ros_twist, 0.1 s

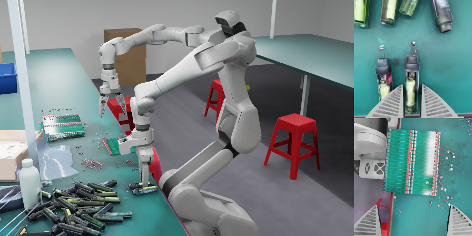R 321 -329 130, -1 14 -99, 100 8 0, 119. L 317 230 20, 0 0 -100, -4 -100 0, 29. Base. Camera 693 1630 830, -33 -88 -34, -94 35 0

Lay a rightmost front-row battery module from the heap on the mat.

right_twist: {linear: {x: 0.000, y: 0.000, z: 0.000}, angular: {x: 0.00, y: 0.00, z: 0.00}}
right_gripper: {position: 0.119}
left_twist: {linear: {x: -0.002, y: 0.018, z: 0.085}, angular: {x: 0.05, y: 0.01, z: 0.04}}
left_gripper: {position: 0.035}
cmd_vel: {linear: {x: 0.000, y: 0.000}, angular: {z: 0.00}}
